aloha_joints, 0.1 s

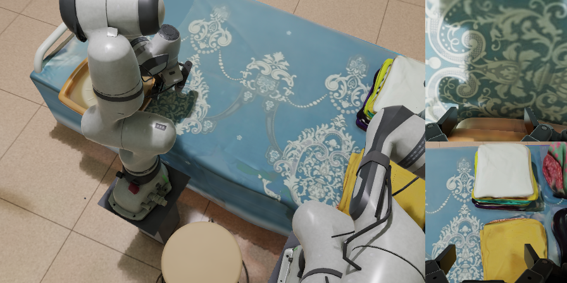R joints -3 -64 -7 -161 -3 125 -8, 346 -360 828, 48 0 -87, 0 -100 0, 88. L joints 17 8 10 -159 49 166 56, 329 469 453, -5 20 -98, -98 -22 0, 88. Camera -339 -142 1676, 41 23 -88, 49 -87 0
[0.302, 0.141, 0.172, -2.779, 0.848, 2.898, 0.985, 1.00, -0.061, -1.118, -0.130, -2.814, -0.047, 2.189, -0.145, 0.99]

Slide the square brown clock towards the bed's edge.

[0.315, 0.152, 0.191, -2.770, 0.866, 2.915, 1.003, 1.00, -0.061, -1.118, -0.130, -2.814, -0.047, 2.189, -0.145, 0.99]
